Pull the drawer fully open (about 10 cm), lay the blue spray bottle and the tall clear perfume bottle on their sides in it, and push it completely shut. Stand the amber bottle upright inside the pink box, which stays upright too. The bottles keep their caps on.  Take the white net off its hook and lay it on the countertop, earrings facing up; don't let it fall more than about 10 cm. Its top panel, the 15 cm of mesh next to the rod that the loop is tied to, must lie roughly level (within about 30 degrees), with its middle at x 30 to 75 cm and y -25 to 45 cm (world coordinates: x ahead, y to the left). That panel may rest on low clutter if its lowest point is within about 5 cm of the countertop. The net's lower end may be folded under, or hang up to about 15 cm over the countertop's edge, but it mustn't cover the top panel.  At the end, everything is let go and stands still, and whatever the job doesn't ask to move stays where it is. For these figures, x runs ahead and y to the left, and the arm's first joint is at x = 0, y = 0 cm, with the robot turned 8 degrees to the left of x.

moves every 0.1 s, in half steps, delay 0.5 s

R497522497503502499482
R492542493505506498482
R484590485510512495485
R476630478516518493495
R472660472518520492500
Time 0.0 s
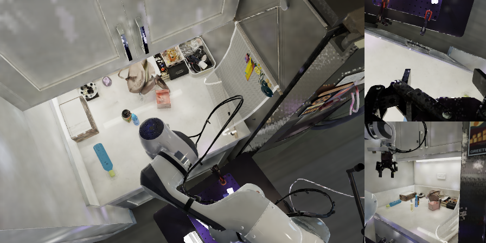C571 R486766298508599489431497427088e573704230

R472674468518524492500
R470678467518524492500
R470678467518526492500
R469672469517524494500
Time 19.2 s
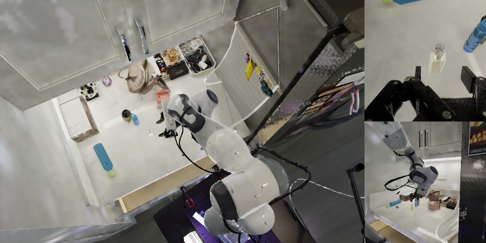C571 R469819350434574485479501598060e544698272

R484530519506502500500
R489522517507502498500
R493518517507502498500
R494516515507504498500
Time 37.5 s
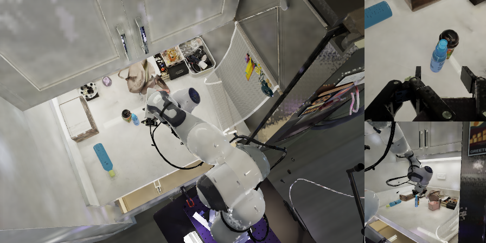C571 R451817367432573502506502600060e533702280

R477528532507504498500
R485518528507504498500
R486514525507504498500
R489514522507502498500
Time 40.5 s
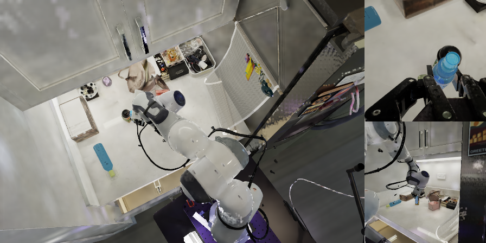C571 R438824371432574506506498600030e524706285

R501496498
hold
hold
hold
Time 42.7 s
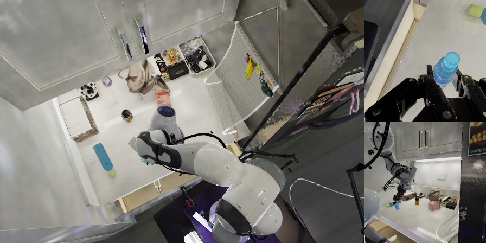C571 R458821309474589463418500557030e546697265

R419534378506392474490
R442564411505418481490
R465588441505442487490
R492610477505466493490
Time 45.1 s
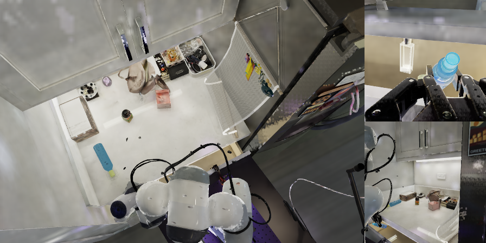C571 R447871284508595529412521457030e503712259

R484578530509496504490
R483570526506496500490
R484560524504496500490
R484542519
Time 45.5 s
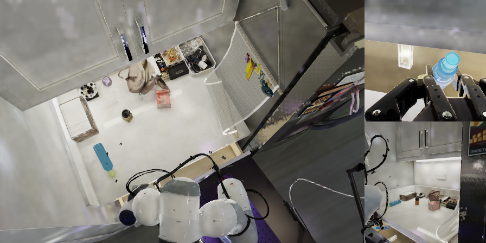C571 R448877287502592539412520457030e497717253

R483530515
R485520511
R486514509
R488514508502496501522
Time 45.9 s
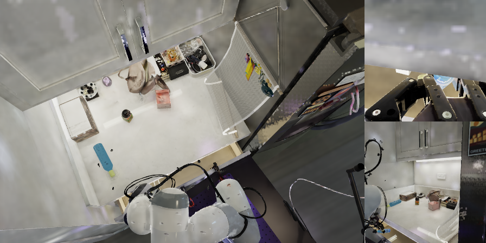C571 R448886289501590543412520458030e490725246

R488514508502496501522
R491514507500498500522
R493512506501498498515
R497508503501500498505
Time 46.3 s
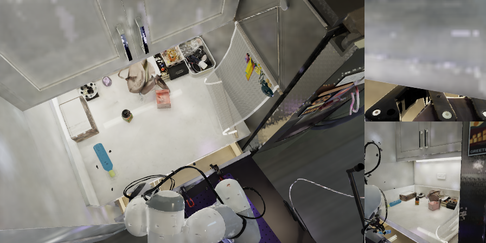C571 R448888290501590543412521458030e487728245

R497504501
hold
hold
R503498497
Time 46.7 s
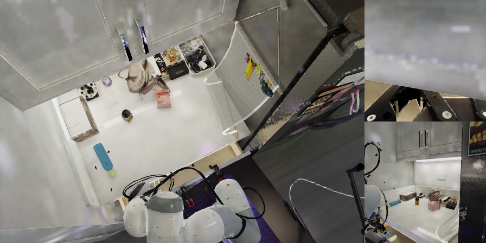C571 R447889291500590544412521457052e486729244

R504498500
R504498500
R502496501
R502496501
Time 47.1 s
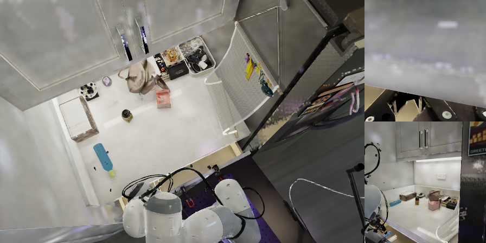C571 R446890291500590544412521457052e486731244

R502494501
R502494501
R502494501
R502494501
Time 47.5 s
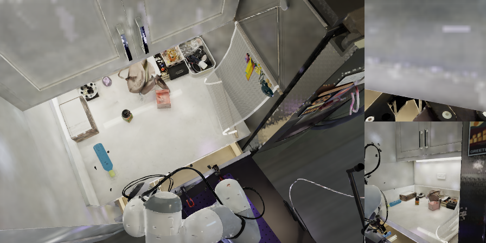C571 R446890291500590544412521457052e485731245

R502494501
R502496501
R503498499
R504498500
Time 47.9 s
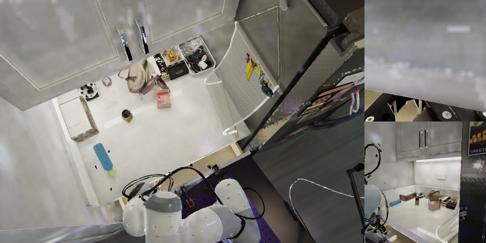C571 R446890291500590543412521457052e485731245

R504500500
R504500500
hold
R503490493
R503480488
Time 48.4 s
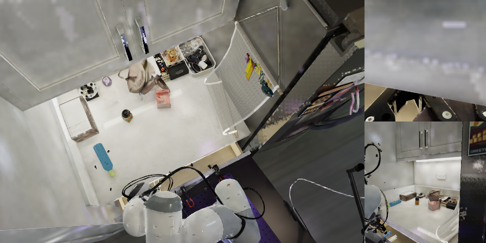C571 R446890291500590544412521457052e486730245

R502454473496500499500
R502432462494500498500
R504408452489502496500
R505394448484504496500
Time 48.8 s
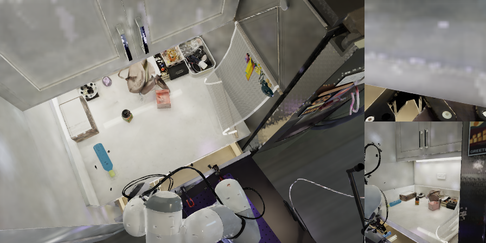C571 R446890291500590544412521457052e486729245

R508384445480504492500
R510380446478504491500
R514384448475506488500
R516388448473506487500
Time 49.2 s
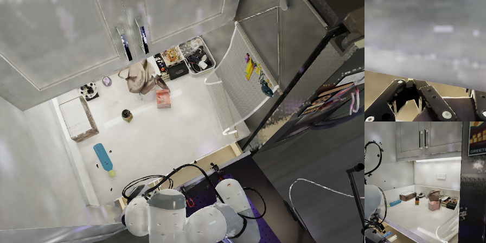C571 R446885288502590543412522457052e490725247

R516412459477506489500
R512434470480504490500
R507464483489502496500
R503486493494502498500
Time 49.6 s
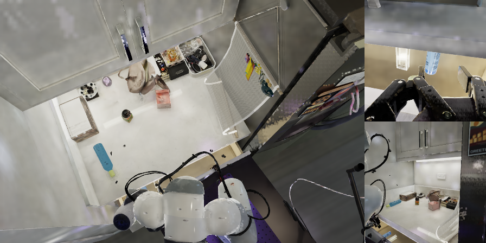C571 R446867278508594533412522457052e505711255

hold
R496506499
R494506500
R491506501
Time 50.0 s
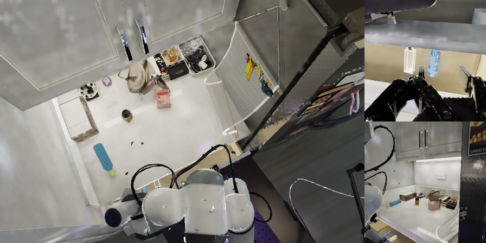C571 R449855273514597522413523457052e516704258

R491506501
R490504503
R489504500
R489504500
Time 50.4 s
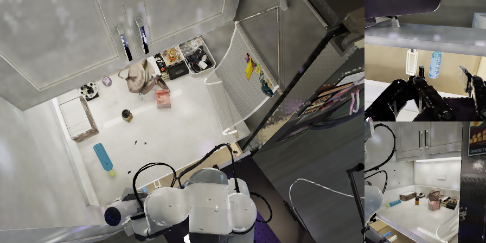C571 R450854272515597521413523456052e518703258

R489506500
R491506501
R494506500
R496504500
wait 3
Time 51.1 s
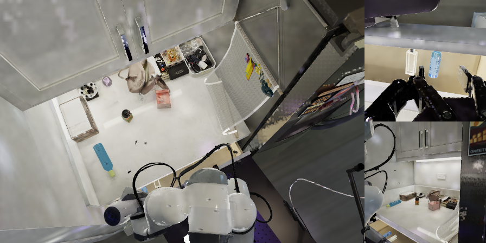C571 R449854273515597521413523457052e518703258

hold
hold
R505504476497500501500
R512510453494500500500
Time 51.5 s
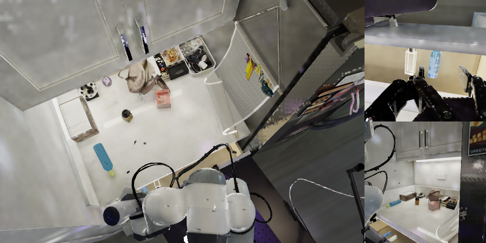C571 R448855273515597521413523457052e517704258

R522528423492502499500
R528546401492502499500
R526572418497500503500
R521592442502498505500
R513600477505496508500
R506602502511496511500
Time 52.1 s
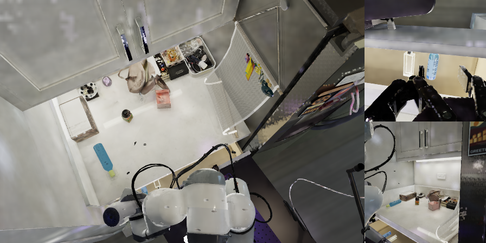C571 R448856268515597519412522457052e516704257

R501578526513496510500
R494552536514496508500
R486524542514496508500
R480508546514494508500
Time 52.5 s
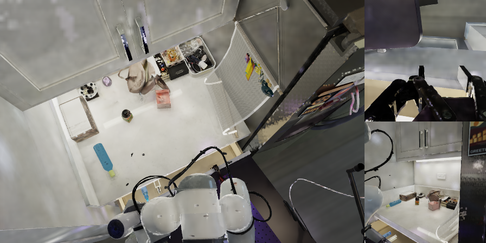C571 R450864258513598517412519457052e511707254

R477500553516494508500
R478498562518494509500
R474496584523494513500
R470494604528494515500
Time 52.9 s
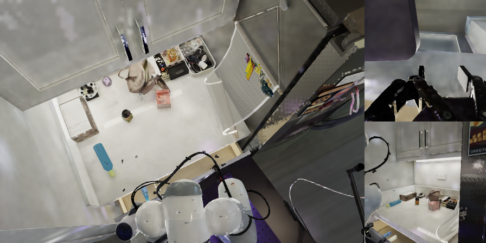C571 R451877261508597523411518458052e501713251

R468492614530494516500
R469492619533494515500
R471494601526496510500
R474496582520496508500
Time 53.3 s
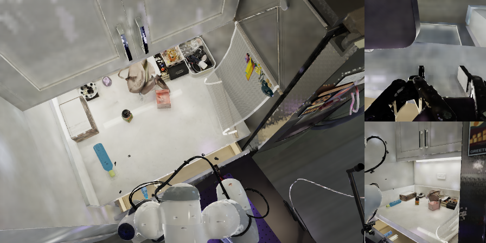C571 R449877266503596529411516456052e500715247

R479498560515496506500
R485498544509496504500
R490498531508498501500
R494496521506498500500
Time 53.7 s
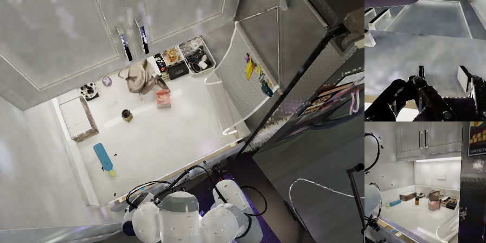C571 R445876280495591541411515457052e498718242

R495496517
R496496516
R496496516
R496496516
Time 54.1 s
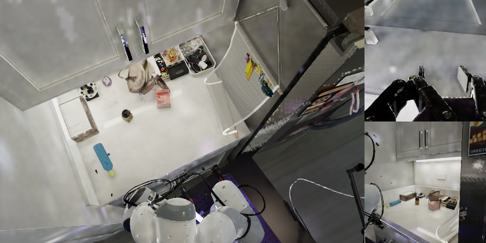C571 R443876286493589545411515457052e496720239

R496496516
R497496514
R498496510
R499496508
R499496508
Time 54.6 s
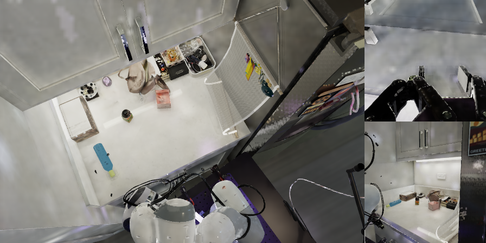C571 R443876286493589546411515457052e495721238

R499496508
R499496508
R499496508
R499496508
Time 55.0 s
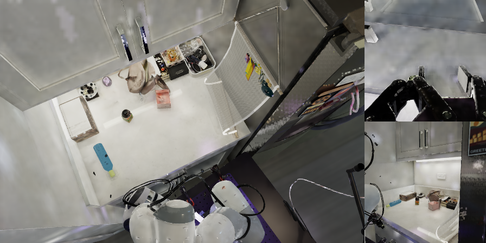C571 R443876287493588547411516456052e495721238

R499496508
R499496508
R499496508
R503496497498500499500
R510494485497502497500
R523488462492502493500
R536482437487504489500
R548458420482504480500
R559432409475504475500
R565396416472504472500
R566366429472502474500
R566340446472500478500
R566326457473500481500
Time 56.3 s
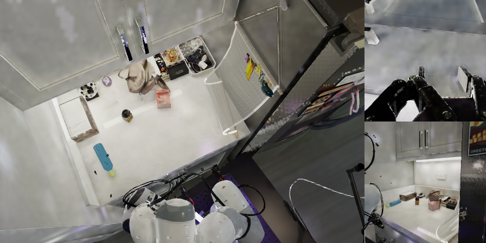C571 R444876285496589546411518458052e498718241

R560324478475498486522
R552328493478498489522
R536338523485496494520
R522350547488496497510
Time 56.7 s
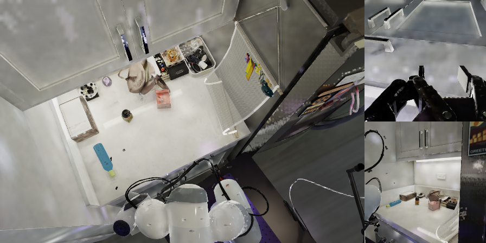C571 R448863278509592538411525461052e510708250

R503372574494496500500
R488392596496496500500
R474420616501498503500
R466442631506498502500
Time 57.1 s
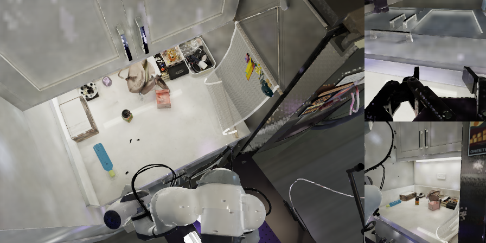C571 R450841281514594532412526461069e528700258

R459456639508496501500
R452466640508496501500
R440472642508496501500
R431476643509496504500
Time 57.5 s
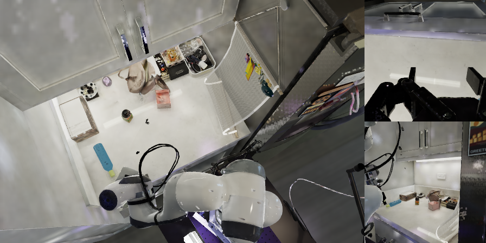C571 R449821299512594531410523463074e541697264

R426478645509496506500
R422480644509496506500
R421480641509496506500
R419482636506496507500
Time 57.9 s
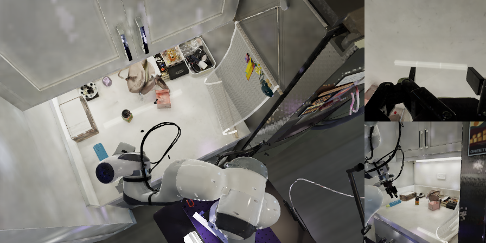C571 R445814320511593535409523467074e539698265

R424488606504494506500
R433496579500494504500
R446504535499492504500
R455508504497492503500
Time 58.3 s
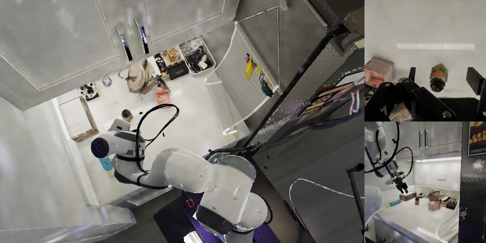C571 R438807349509590542407523471074e528701268

R462510481495492502500
R468510472492492503500
R473510470492492503500
R474510468492492503500
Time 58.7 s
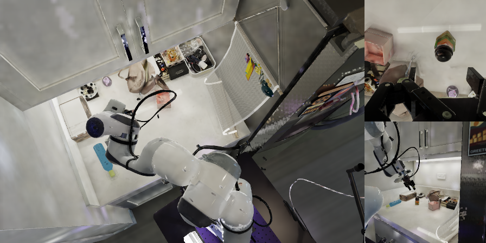C571 R432804368508588546406523474074e518704271

R479508472492492503500
R484506481495494502500
R493504491
hold
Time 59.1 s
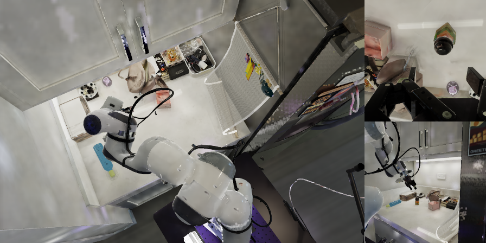C571 R431804369508588547406523474074e516706272

R504502501
R504502501
hold
hold
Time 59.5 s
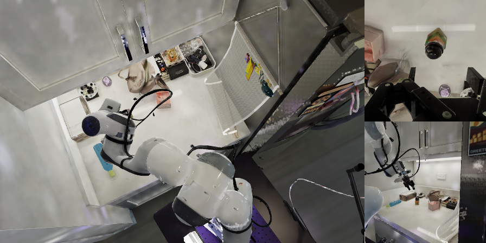C571 R427805365506589544407521470074e515706272

hold
hold
hold
hold
